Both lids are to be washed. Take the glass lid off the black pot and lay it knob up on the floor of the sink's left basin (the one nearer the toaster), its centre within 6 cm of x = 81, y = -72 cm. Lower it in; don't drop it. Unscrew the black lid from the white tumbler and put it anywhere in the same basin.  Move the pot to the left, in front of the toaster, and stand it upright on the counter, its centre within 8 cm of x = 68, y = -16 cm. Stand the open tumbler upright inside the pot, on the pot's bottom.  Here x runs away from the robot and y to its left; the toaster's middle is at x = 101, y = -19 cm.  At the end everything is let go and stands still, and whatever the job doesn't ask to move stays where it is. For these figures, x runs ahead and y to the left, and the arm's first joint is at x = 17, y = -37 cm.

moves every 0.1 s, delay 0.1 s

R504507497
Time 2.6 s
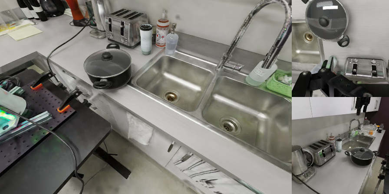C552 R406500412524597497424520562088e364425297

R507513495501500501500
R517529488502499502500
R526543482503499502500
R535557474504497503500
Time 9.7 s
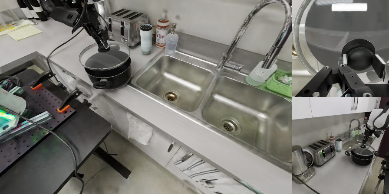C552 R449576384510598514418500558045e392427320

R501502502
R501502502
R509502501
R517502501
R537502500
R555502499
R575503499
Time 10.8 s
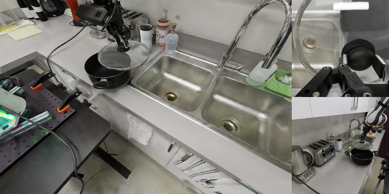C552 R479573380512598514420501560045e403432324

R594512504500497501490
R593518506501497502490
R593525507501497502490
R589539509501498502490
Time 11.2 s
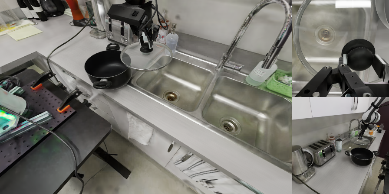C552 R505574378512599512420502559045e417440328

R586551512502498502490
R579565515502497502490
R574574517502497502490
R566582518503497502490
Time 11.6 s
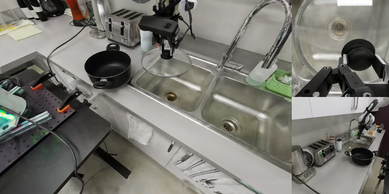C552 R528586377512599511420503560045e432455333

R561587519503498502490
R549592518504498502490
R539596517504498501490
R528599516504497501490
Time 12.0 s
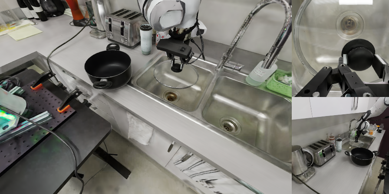C552 R541608380511599510420503560045e444478337

R521600515504497501490
R518594513504498500490
R517589511504498500490
R515578509504498500490
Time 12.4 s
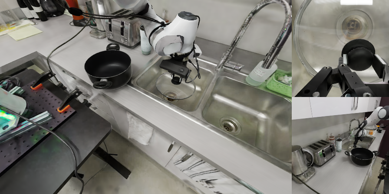C552 R544634382510599510419502559045e449502338

R513570507504499500490
R511559505504500500490
R509551503504500500490
R507541502504501500490
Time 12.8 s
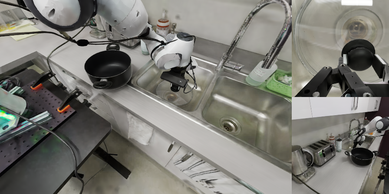C552 R546649383509599511418501557045e448523337

R505533501504501499490
R504524500504502499490e486549486
R502518499504502500490
R500513498504502501490
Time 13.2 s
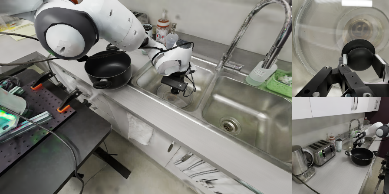C552 R548655384511599511417502556045e445535335

R500511497503502501490
R499510497503502502490
R497511497503502502490
R497511497502502501490
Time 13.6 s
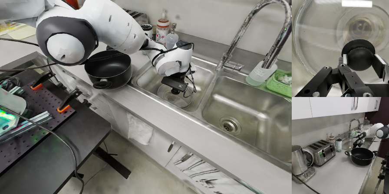C552 R548655384510599512418501557045e445538334

R499508498
R499506499
R497506499
R495507500
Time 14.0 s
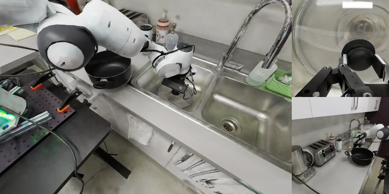C552 R549656384511598514418501558045e444540332

R494508499
R494507498
R495507498
R495507498
R495507498500500501516
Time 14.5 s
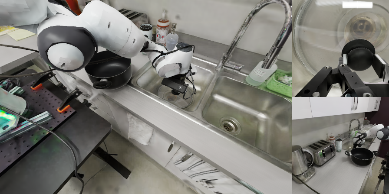C552 R549656384511598514419501558045e444541332

R495507498500500501516
R494499498500500501516
R494491498499500501509
R497464500
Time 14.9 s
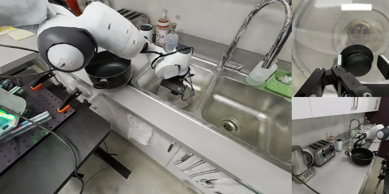C552 R546659383510599514419500558061e445538333

R497439501
R493414501
R488395500
R469392493498499504500
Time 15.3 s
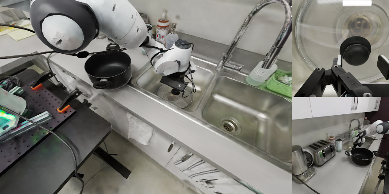C552 R550648386514598515419502558061e448525335

R444403482497499507500
R415425470495500509500
R394444461493500510500
R379457454492501511500
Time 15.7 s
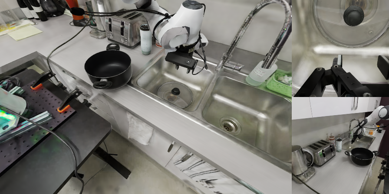C552 R550617390516597517418504557061e449494336

R371461450491501511500
R369461446491502510500
R374458443491502509500
R386450446492503506500
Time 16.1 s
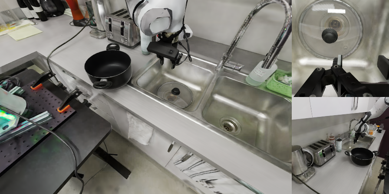C552 R523608385506599511417499556061e441469336

R403438454494503502500
R415430462496503500500
R420429466496503499500
R427435468497502498500
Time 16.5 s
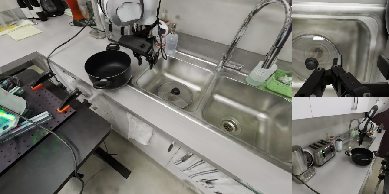C552 R492597375499600503417498556061e425448333

R432443470497502499500
R448465475
R464485479
R480497484500503498500
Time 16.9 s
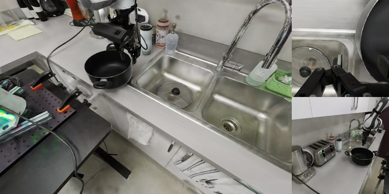C552 R476589370498600499417499556061e414438329

R493502488501503497500
R501498492502502497500
R504494495502502496500
R506491496502502496500
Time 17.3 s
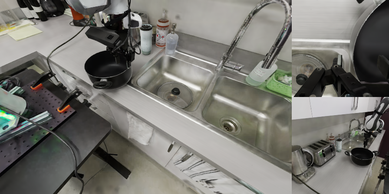C552 R471592368497600498417498556061e413437329

R506489497502502496500
R506488497502502496500
R506488497502502496500
R503489497502502497500
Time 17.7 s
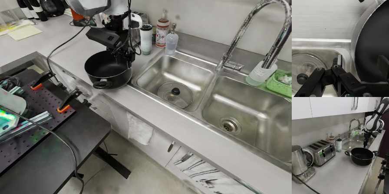C552 R473592367498600499418499557061e413437329

R500490497
R498491498
R497494499
R498497500
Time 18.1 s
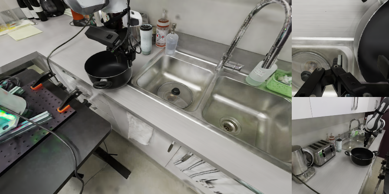C552 R473589366500600500418500558061e411436328

hold
hold
R501502501
R501502501
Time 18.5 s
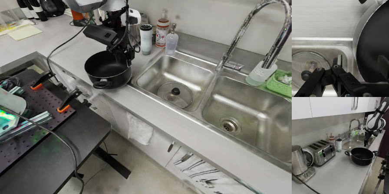C552 R473589366500600500419500558061e411436327

R501502501
R501502501
R501502501
R501502501
R501502501
R501502501
R501502501
R501502501
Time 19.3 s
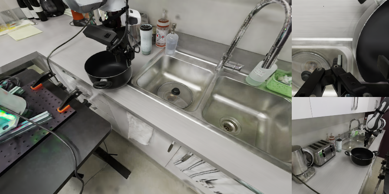C552 R472589366500600500419500558061e411436327

R502501501
R502500502
R502500502
hold
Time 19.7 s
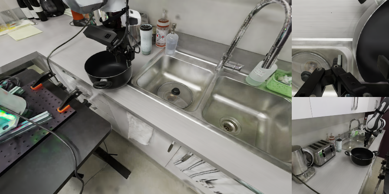C552 R473589367500600500419500558061e411436328

hold
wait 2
R499505500
R499510500
R499522500
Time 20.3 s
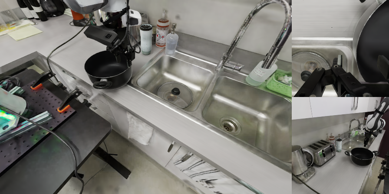C552 R473590367500600500419500558061e412437329

R499533501
R499537502
R500538502
R502529502
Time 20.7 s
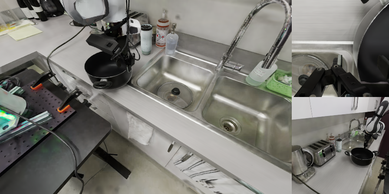C552 R472599366500600500419500558061e416441332

R503521502
R504511502
R503504502
R502500502501500500460
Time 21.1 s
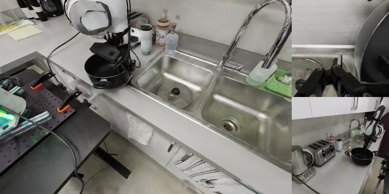C552 R472604366500600499418500558061e420445335

R501498501501500500460
R501498501501500500460
R500499500501500500460
R500499500501500500463
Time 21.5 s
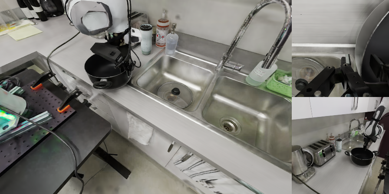C552 R472605367500600499418500558033e420445335

R500499499501500500472
R500499499500500500482
R500499500500500500492
hold
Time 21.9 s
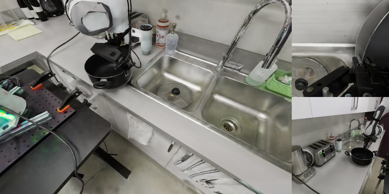C552 R473605367500600500418500558004e421445334

hold
R498493499
R496487497
R494479496
R492471495
R491469494
R491469494
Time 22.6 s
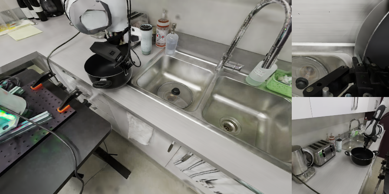C552 R472602367501600501418500558004e419443333

R491474494
R493478495
R494482495
R495484496
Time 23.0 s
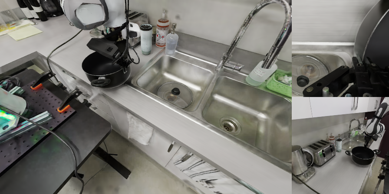C552 R471599366501600501418500558004e417441332

R495485496
R496485496
R496486497
R497489498
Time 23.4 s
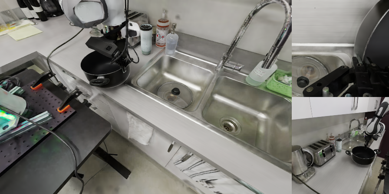C552 R471598365500600500419499558004e416440331

R498494499
hold
hold
R501503500
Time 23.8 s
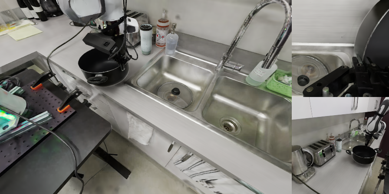C552 R470595365500600500418500557004e413438329

R502503501
R502503502
R499503506
R496503510
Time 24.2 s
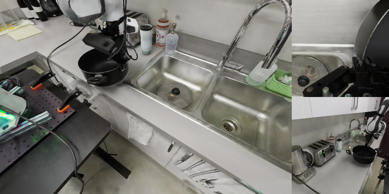C552 R470595365500600500418500558004e413438330

R488503521
R481503530
R471503543
R464503553
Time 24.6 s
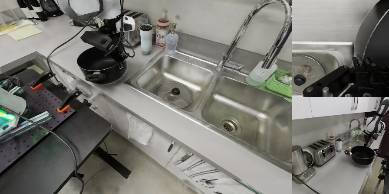C552 R464595372500600500418500558004e411438332

R457503562
R453502569
R453503572
R454503574
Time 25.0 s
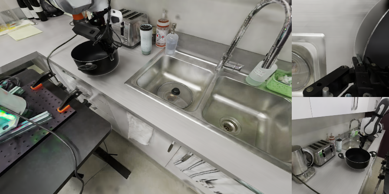C552 R449594391500600500418500557004e405438339

R459505569
R462507565
R470513556
R475519549
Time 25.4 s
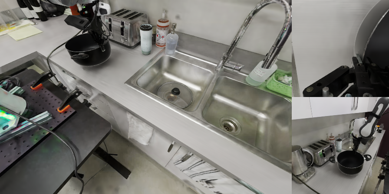C552 R435594409500600500418500557004e399441346

R486528535
R495534523
R501532514
R504528511
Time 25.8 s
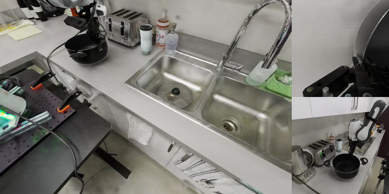C552 R430599415500600498418501558004e398444352

R505519512
R504511512
R503510510
R502510508
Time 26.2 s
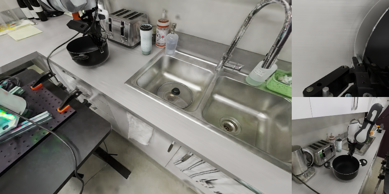C552 R431603416500600498418501558004e399447355

R502510508
R502510508
R502510507
R501509505
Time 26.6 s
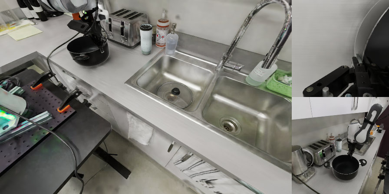C552 R431603417500600499418501558004e400448355

R500507503
R499504502
R498501501
R498501499
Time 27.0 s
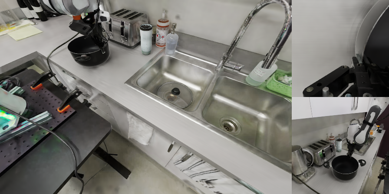C552 R432605418500600500419500558004e401449356

R498501499
R498501498
R498501498500500500540
R498501498500500500540
R499494498500500500540
